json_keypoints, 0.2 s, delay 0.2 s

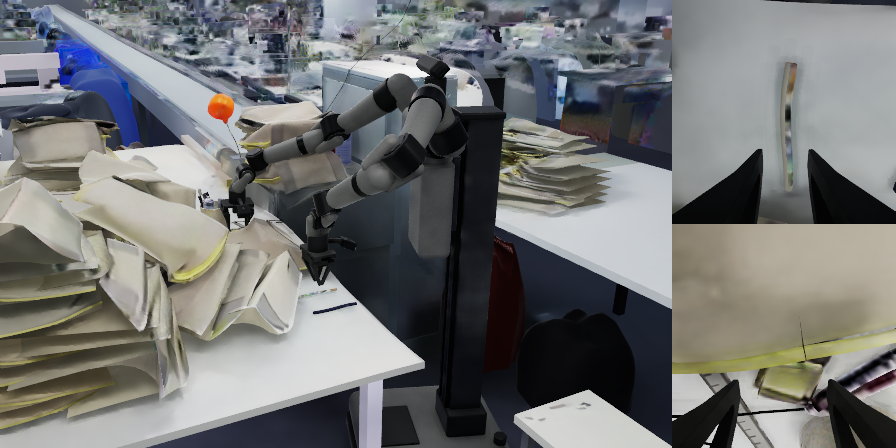R 556 -357 26, 4 -6 -100, 97 25 2, 55. L 320 138 44, -1 0 -100, -35 94 0, 28. Camera 443 1799 812, -10 -93 -34, -99 10 0
{"right": {"points": [551.4, -349.5, 145.4, 520.0, -366.5, 24.8, 592.9, -347.4, 26.6]}, "left": {"points": [320.7, 138.0, 164.1, 311.3, 160.2, 44.1, 328.1, 114.8, 44.1]}}

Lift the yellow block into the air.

{"right": {"points": [550.9, -347.2, 140.1, 519.8, -363.9, 19.1, 594.3, -344.6, 21.8]}, "left": {"points": [322.3, 134.4, 183.9, 312.9, 157.1, 63.9, 330.0, 111.3, 63.9]}}
